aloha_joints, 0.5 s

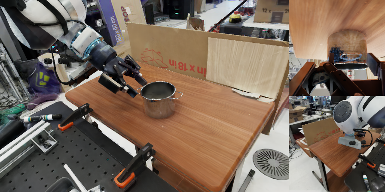R joints 23 23 0 -135 -71 124 154, 473 28 65, 26 -73 -64, 94 34 -1, 58. Camera 174 -361 358, 53 65 -55, 72 -68 -12
[0.395, 0.409, 0.007, -2.359, -1.240, 2.172, 2.686, 0.67]

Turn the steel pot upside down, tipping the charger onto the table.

[0.435, 0.426, -0.041, -2.349, -1.236, 2.197, 2.689, 0.21]
